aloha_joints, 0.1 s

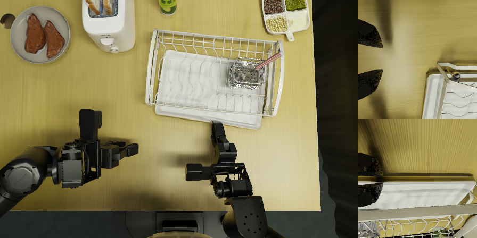R joints 14 -32 48 -122 64 51 23, 348 -123 25, 74 11 -66, 67 -10 73, 11. L joints -4 63 -31 -126 119 42 53, 277 160 76, 18 -33 -93, -10 -94 32, 41. Camera 301 -2 866, 8 0 -100, 0 -100 0
[-0.072, 1.093, -0.536, -2.197, 2.075, 0.739, 0.921, 0.45, 0.246, -0.556, 0.846, -2.122, 1.111, 0.892, 0.398, 0.12]

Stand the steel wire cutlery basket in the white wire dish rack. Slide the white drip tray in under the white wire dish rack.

[-0.072, 1.093, -0.536, -2.197, 2.075, 0.739, 0.921, 0.45, 0.244, -0.555, 0.843, -2.120, 1.107, 0.889, 0.396, 0.00]
